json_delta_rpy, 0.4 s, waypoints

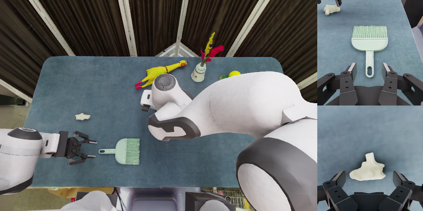R 431 1 33, 1 1 -100, 99 -14 1, 85. L 235 290 71, 6 -72 -70, -100 -8 0, 46. Camera 154 4 835, 38 2 -93, 7 -100 1

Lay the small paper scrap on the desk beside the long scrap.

{"right": {"position": {"x": 15.0, "y": -69.1, "z": 60.0}, "rotation": {"roll": -0.3, "pitch": 0.7, "yaw": 7.8}, "grip": 0.56}, "left": {"position": {"x": 0.7, "y": -0.4, "z": 0.4}, "rotation": {"roll": 0.2, "pitch": -0.1, "yaw": 0.2}}}
